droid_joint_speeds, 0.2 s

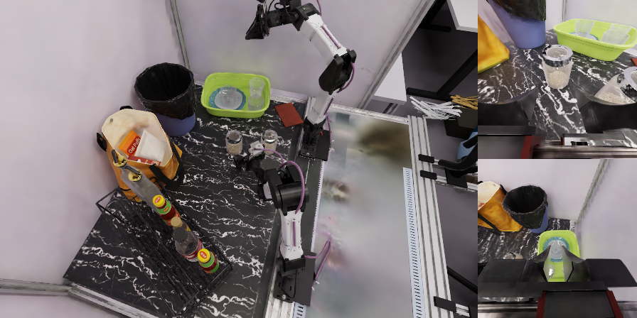R joints -40 89 105 -42 -47 -17, 376 -471 400, 94 16 -29, 16 -99 -3, 23. L joints -62 124 44 76 -21 -1, 290 -106 64, 75 -66 -6, -66 -75 -1, 85. Camera 142 451 972, 15 -49 -86, -96 -28 0

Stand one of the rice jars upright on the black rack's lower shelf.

[0.00, 0.00, -0.01, 0.01, -0.02, 0.00, 0.73, 0.00, 0.00, 0.00, 0.00, 0.00, 0.00, 0.00]
